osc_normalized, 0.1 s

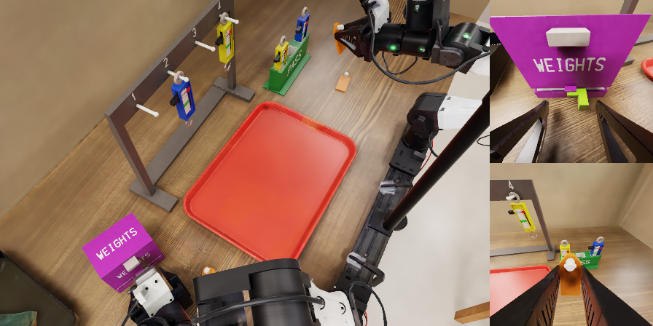R 263 -277 247, 93 -12 -34, -12 -99 1, 29. L 367 376 25, 86 -31 -41, -33 -94 1, 65. Camera 110 415 794, 26 -44 -86, -86 -51 0

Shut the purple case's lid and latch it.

[0.000, 0.000, 0.000, 0.000, 0.000, 0.000, 0.60, -0.003, 0.002, 0.002, 0.000, 0.000, 0.000, -0.41]
